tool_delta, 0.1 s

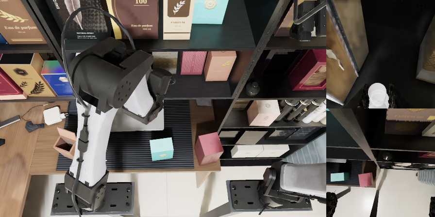R 315 363 369, -1 88 47, 100 0 2, 94. L -83 697 488, -30 47 83, 94 2 34, 22. Camera 1132, 0 89 47, 100 0 0

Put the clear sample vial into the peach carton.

R500500500 L499499499500500500492
